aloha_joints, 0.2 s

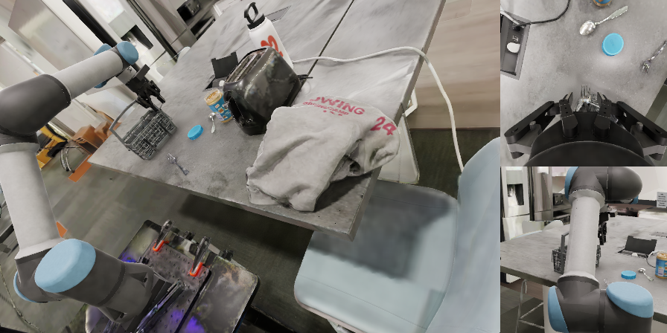R joints -153 -46 58 -101 -95 98, 642 449 147, 3 -8 -100, -94 -33 0, 53. Camera 134 -720 501, 39 70 -60, 47 -71 -52
[-2.676, -0.806, 1.013, -1.767, -1.654, 1.702, 0.62]

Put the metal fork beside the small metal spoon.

[-2.675, -0.800, 1.016, -1.771, -1.654, 1.705, 0.57]
